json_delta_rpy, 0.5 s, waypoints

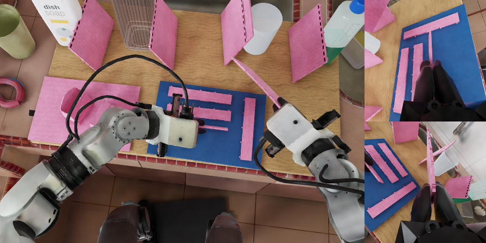R 293 -232 148, 87 21 -44, 44 -73 53, 3. L 301 -96 48, 13 -78 -61, -88 19 -43, 2. Camera 91 -47 698, 32 -3 -95, -9 -100 0

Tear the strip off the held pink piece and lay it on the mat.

{"right": {"position": {"x": 33.7, "y": -88.1, "z": -38.3}, "rotation": {"roll": 38.2, "pitch": 18.1, "yaw": -21.7}, "grip": 0.00}, "left": {"position": {"x": 0.4, "y": 0.6, "z": -14.2}, "rotation": {"roll": 0.8, "pitch": -0.6, "yaw": -1.0}, "grip": 0.00}}
